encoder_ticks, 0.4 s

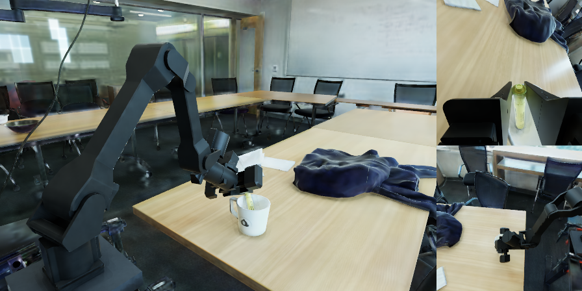R joints 12 134 57 38 19 -18, 498 51 102, 79 -16 -59, 15 -88 44, 15. Camera -100 -378 472, 71 64 -30, 67 -74 0
2189,3576,2702,2481,2266,1839,15

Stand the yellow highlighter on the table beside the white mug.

2178,3486,2685,2434,2228,1844,10
